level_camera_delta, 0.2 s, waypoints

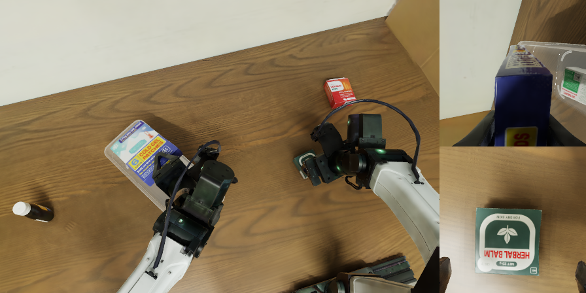R 265 710 239, -16 93 33, 89 -1 45, 88. L -126 598 203, -53 40 74, 34 91 -25, 27. Camera 776, 0 93 37, 100 0 0

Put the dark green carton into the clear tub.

R491522504498499501501 L503537494496503501473
